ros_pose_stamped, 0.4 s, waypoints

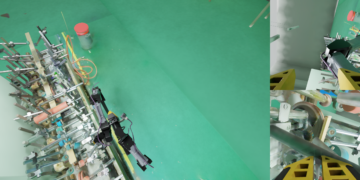R 231 173 979, 88 8 -47, 44 27 86, 5. L -15 127 1303, -12 -99 7, -19 -5 -98, 50. Camera 8 502 2270, -25 -41 -88, -85 53 0
right_pose: {position: {x: 0.2308, y: 0.1728, z: 0.9790}, orientation: {x: 0.500, y: 0.697, z: 0.336, w: 0.389}}
right_gripper: {position: 0.0052}
left_pose: {position: {x: -0.0153, y: 0.1268, z: 1.3034}, orientation: {x: 0.021, y: -0.682, z: 0.723, w: 0.112}}
left_gripper: {position: 0.0497}

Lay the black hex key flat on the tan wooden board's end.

right_pose: {position: {x: 0.2385, y: 0.1778, z: 0.9754}, orientation: {x: 0.517, y: 0.681, z: 0.325, w: 0.404}}
right_gripper: {position: 0.0000}
left_pose: {position: {x: -0.0153, y: 0.1268, z: 1.3033}, orientation: {x: 0.021, y: -0.682, z: 0.722, w: 0.113}}
left_gripper: {position: 0.0504}
